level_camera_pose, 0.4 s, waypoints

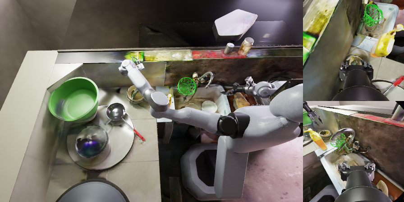R 577 1136 760, -51 71 49, 69 -1 73, 89. L -84 1118 794, 21 95 23, 41 12 -90, 60. Camera 1486, 0 87 50, 100 0 0
R644784440449571549569499573089 L479780449521595523541512410060

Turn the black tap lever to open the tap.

R646783437449571549569499573090 L479780449522595523541513410060
